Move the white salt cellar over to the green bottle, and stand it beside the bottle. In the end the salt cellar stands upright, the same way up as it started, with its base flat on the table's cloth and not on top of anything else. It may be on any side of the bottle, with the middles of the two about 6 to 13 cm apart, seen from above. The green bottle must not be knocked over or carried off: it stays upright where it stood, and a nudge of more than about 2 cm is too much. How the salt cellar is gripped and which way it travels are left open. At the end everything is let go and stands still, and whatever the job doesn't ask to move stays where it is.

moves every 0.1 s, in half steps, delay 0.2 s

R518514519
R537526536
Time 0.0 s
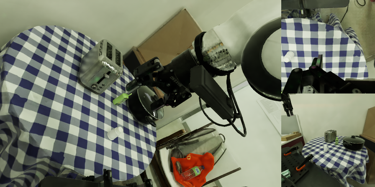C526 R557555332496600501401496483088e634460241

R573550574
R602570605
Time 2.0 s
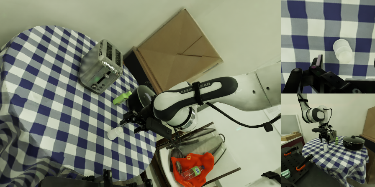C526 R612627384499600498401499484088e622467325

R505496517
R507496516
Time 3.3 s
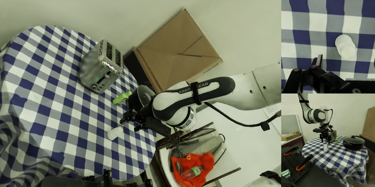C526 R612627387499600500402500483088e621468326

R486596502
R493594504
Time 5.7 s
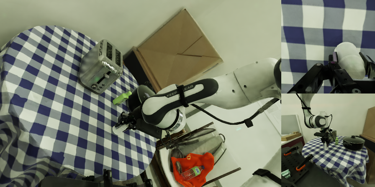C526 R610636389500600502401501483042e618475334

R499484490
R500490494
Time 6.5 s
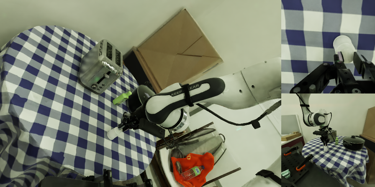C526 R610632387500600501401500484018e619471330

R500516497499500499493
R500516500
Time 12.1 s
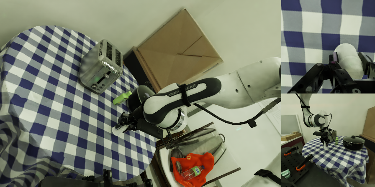C526 R610634387500600500401500483041e618473332

R501506504
R501504504
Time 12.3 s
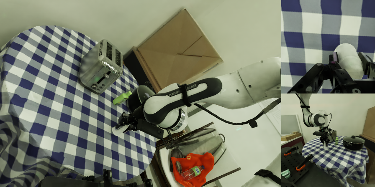C526 R610634387500600500401500483041e618473332

R500504503
R498504504
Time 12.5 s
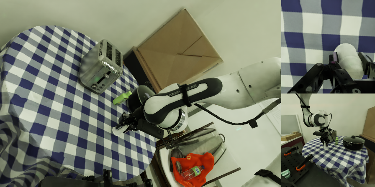C526 R610634387500600500401500484041e619473332

R498504504
R500504503
R500504503
R500504503
R502504528
R503504552
R506502596
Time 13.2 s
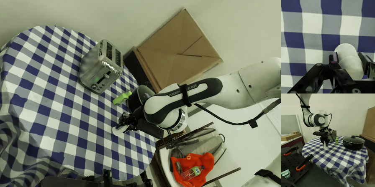C526 R610634387500600500401500484041e619473332

R508502628
R509508646
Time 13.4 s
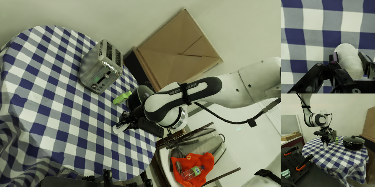C526 R610634392500600500401500483041e619474333

R509518649
R505542625
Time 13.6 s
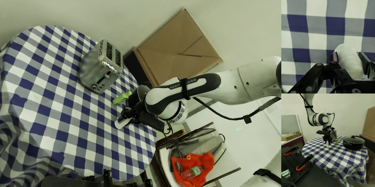C526 R611632402500600500401500483041e620476335

R502564600
R498576565
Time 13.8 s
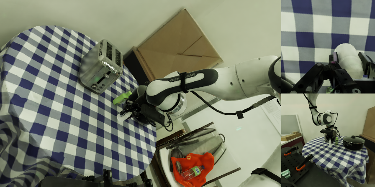C526 R612632412500600500401500484041e621479338

R496576540
R497560523
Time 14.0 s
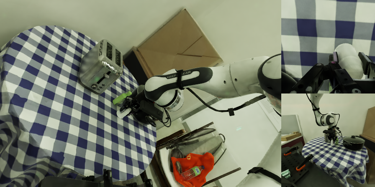C526 R613637417500600500401500484041e621484342

R497542517
R497526517
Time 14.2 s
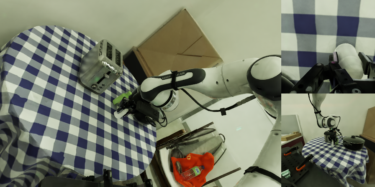C526 R612642418500600499401500484041e621488345

R497518514
R498514513
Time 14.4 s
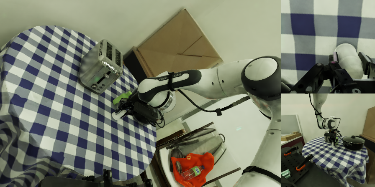C526 R612644418500600498401500484041e621490346

R498514510
R498514510
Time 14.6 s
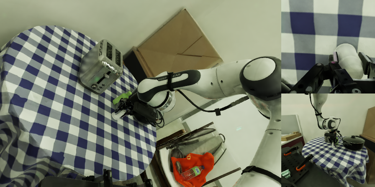C526 R612644419500600499401500484041e621491347

R497514508
R497514508
R498514507
R497514506
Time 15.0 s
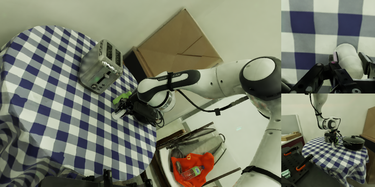C526 R612644419500600499401500484041e621491347

R498512504
R499512501
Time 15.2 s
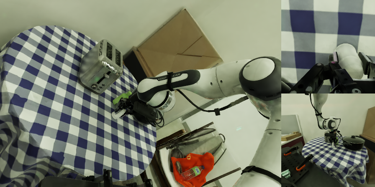C526 R612644420500600499401500483041e621491347

R499512501
R499512501
R499512501
R499512501
R499512501
R499512501
R499512501
R499512501501500501534
R499512501501500501534
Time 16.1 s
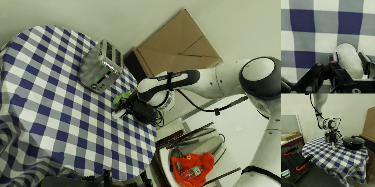C526 R612644420500600499401500483041e621491347

R499512501501500501534
R499508501503500500526
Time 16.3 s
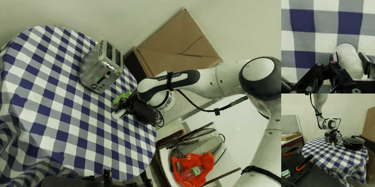C526 R612645420500600499401500483049e620492347

R500498503501500499516
R501488504500500500507
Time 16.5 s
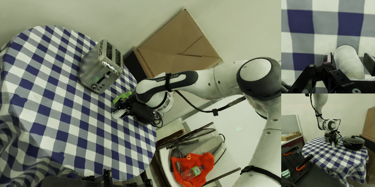C526 R612647419500600499401500483068e620493348

R500484503
R501486499
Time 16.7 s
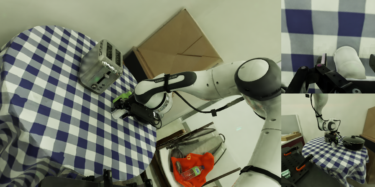C526 R612647420500600500401500483075e620493348

R502490493
R502490490
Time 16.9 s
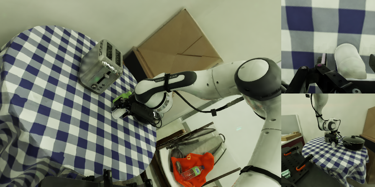C526 R612647421500600501401500483075e620493348

R502490490
R502492490
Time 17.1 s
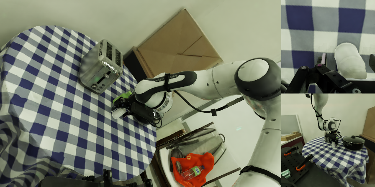C526 R612647421500600501401500483075e620493348

R502494490
R500466492
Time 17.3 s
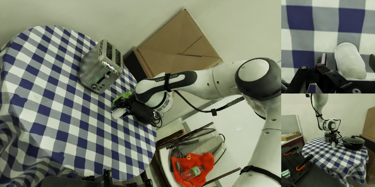C526 R612646421500600500401500483075e620493348

R500440492
R500392494
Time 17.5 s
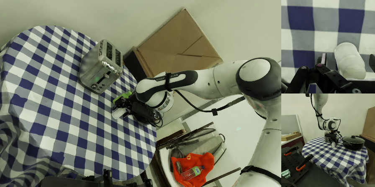C526 R612645421500600500401500483075e621492347

R500356494
R500354492
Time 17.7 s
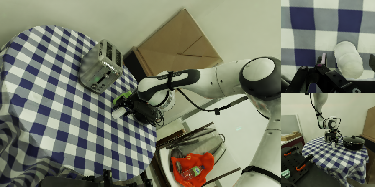C526 R612640421500600499401500483075e621488345

R500366486
R500416483
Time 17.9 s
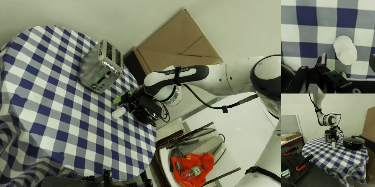C526 R612629422500600499401500483075e621482340

R502462484
R500494489
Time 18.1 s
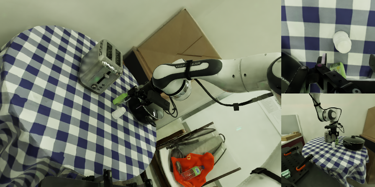C526 R612619422500600500401500483075e622476336

R499510493
R499510499
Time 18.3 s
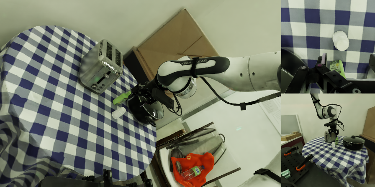C526 R612617420500600499401500483075e622474334

R499508501
R500506506
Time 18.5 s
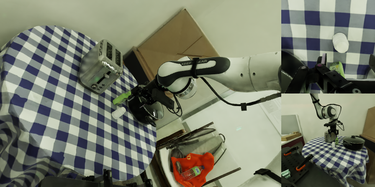C526 R612617419500600499401500483075e622474333

R500506506
R498504507
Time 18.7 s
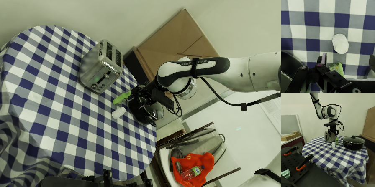C526 R612617419500600499401500483075e622474333

R498504507
R498504507
R500506506
R500506503
R500504503
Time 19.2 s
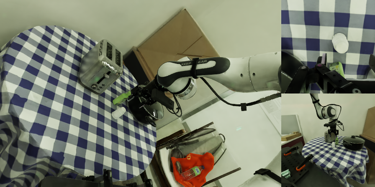C526 R612618420500600499401500483075e622474334

hold
hold
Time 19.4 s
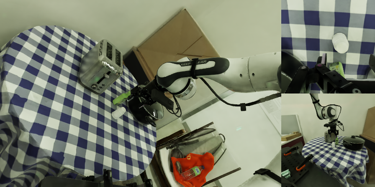C526 R612618420500600499401500483075e622474334

hold
hold
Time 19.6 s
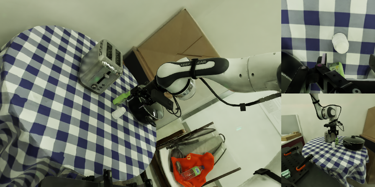C526 R612618420500600499401500483075e622475334

hold
hold
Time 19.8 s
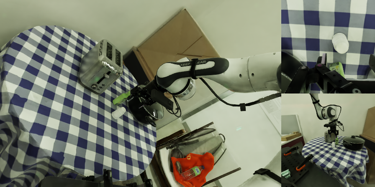C526 R612618420500600499401500483075e622475334

hold
hold
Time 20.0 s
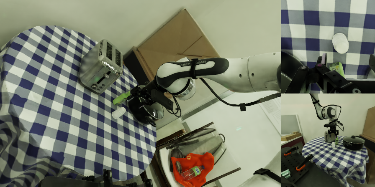C526 R612618420500600499401500483075e622475334

hold
hold
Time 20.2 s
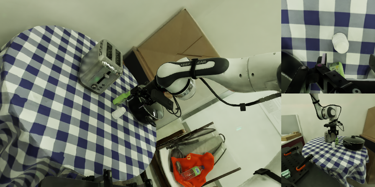C526 R612618420500600500401500483075e622475334

hold
hold
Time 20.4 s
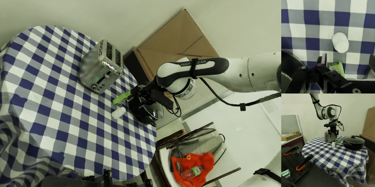C526 R612618420500600500401500483075e622475334

hold
hold
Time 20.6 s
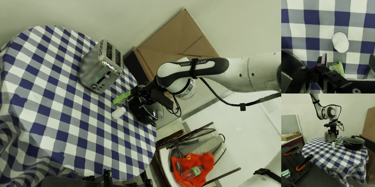C526 R612618420500600500401500483075e622475334

done
